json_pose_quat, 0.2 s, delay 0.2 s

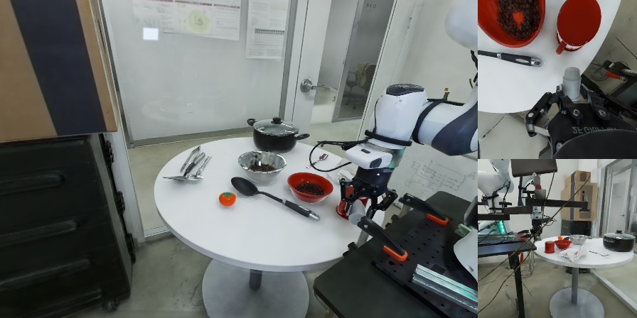R 267 -13 93, 2 4 -100, -81 -59 -4, 42. Camera 33 550 506, 74 -50 -45, -55 -83 3
{"arm": {"position": [0.267, -0.013, 0.093], "rotation": [0.020, -0.891, 0.453, 0.001], "gripper": 0.042}}

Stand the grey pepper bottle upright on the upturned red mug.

{"arm": {"position": [0.277, -0.051, 0.141], "rotation": [-0.099, -0.834, 0.518, -0.160], "gripper": 0.002}}
